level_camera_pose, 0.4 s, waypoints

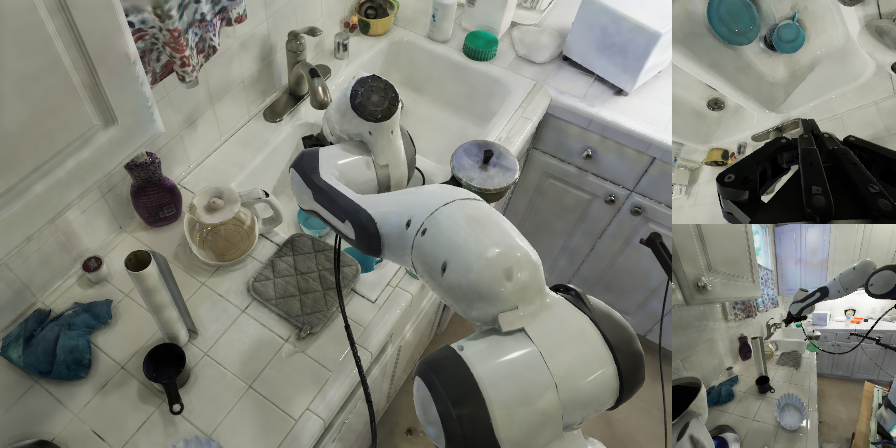R -14 787 761, -19 82 54, -95 0 -32, 0. Camera 1215, 0 81 59, 100 0 0
R497697440481582554405500468000

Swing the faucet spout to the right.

R477707477473562573406500465000
